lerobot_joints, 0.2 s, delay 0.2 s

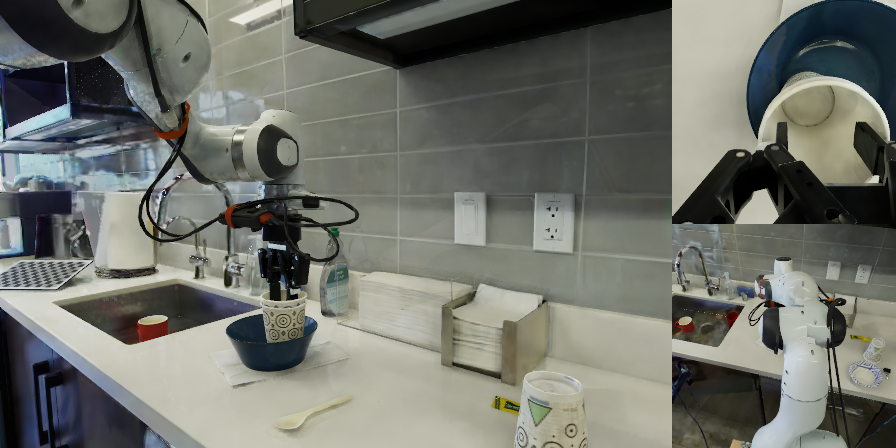R joints 9 25 11 -94 -6 117 29, 631 205 124, -3 -1 -100, 12 99 -2, 49. Camera 102 -410 343, 74 67 -10, 67 -74 -2
{"j1.pos": 8.5, "j2.pos": 24.9, "j3.pos": 11.2, "j4.pos": -93.6, "j5.pos": -5.6, "j6.pos": 116.6, "j7.pos": 29.0, "grip.pos": 59}

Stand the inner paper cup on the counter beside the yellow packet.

{"j1.pos": 8.0, "j2.pos": 24.2, "j3.pos": 11.2, "j4.pos": -97.9, "j5.pos": -5.3, "j6.pos": 121.6, "j7.pos": 28.2, "grip.pos": 60}
